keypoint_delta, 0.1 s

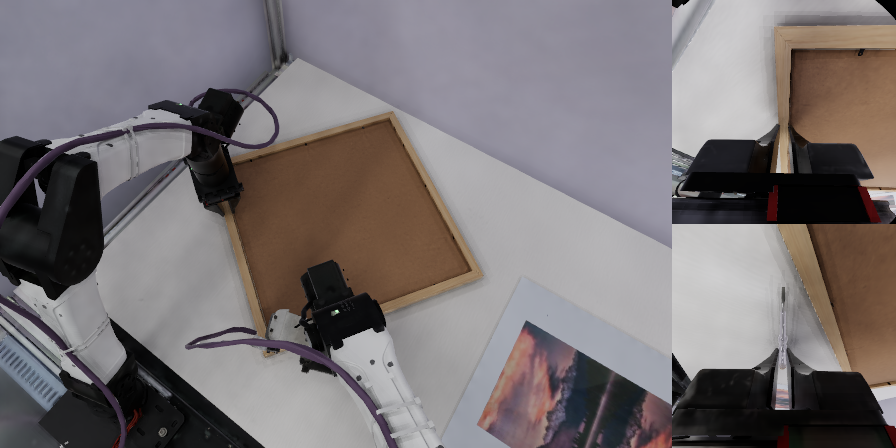R 30 730 115, -10 100 2, 23 1 97, 12. L -213 731 409, -9 98 18, 94 2 35, 15. Camera 756, 0 89 45, 100 0 0

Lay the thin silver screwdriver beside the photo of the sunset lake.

R543472502499501514503500499 L498509497490501485518502495
